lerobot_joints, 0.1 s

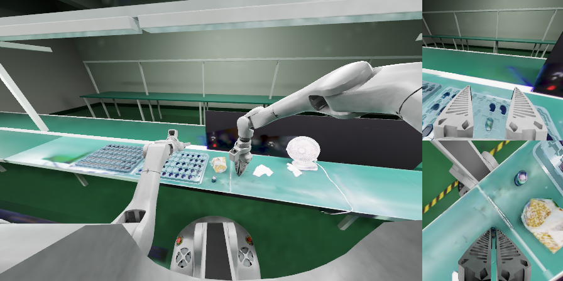R joints 20 -22 -139 -73 28 3 55, 314 -154 18, 0 0 -100, 77 63 0, 11. L joints 67 0 -1 -101 0 55 -1, 513 237 111, 89 0 -46, 1 -100 1, 119. Base. Camera -237 25 570, 87 -1 -50, -1 -100 0
{"right_j1.pos": 20.0, "right_j2.pos": -21.7, "right_j3.pos": -138.5, "right_j4.pos": -72.5, "right_j5.pos": 28.0, "right_j6.pos": 3.3, "right_j7.pos": 55.4, "right_grip.pos": 9, "left_j1.pos": 67.3, "left_j2.pos": -0.1, "left_j3.pos": -1.1, "left_j4.pos": -100.8, "left_j5.pos": 0.2, "left_j6.pos": 55.5, "left_j7.pos": -0.7, "left_grip.pos": 99, "forward.pos": 0.0, "left.pos": 0.0, "turn_left.pos": 0.0}

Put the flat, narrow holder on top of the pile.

{"right_j1.pos": 21.6, "right_j2.pos": -22.0, "right_j3.pos": -138.5, "right_j4.pos": -74.0, "right_j5.pos": 28.3, "right_j6.pos": 2.8, "right_j7.pos": 56.3, "right_grip.pos": 0, "left_j1.pos": 67.3, "left_j2.pos": -0.1, "left_j3.pos": -1.1, "left_j4.pos": -100.8, "left_j5.pos": 0.2, "left_j6.pos": 55.5, "left_j7.pos": -0.7, "left_grip.pos": 99, "forward.pos": -0.2, "left.pos": -0.2, "turn_left.pos": 0.0}
